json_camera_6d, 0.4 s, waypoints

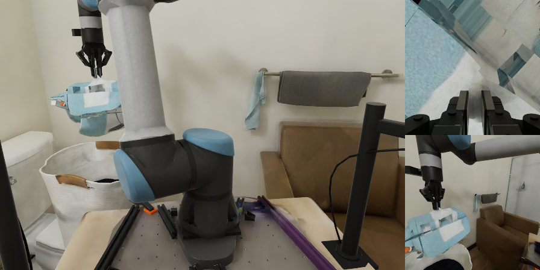R -397 -234 1096, 0 95 31, 76 -20 62, 10. Camera 450, 0 -95 -31
{"arm": {"position": [-0.397, -0.234, 1.096], "rotation": [-0.656, -0.231, 0.719, 0.755, -0.205, 0.623], "gripper": 0.010}}

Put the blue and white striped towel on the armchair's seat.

{"arm": {"position": [-0.209, -0.258, 1.100], "rotation": [-0.247, -0.300, 0.921, 0.969, -0.080, 0.234], "gripper": 0.000}}
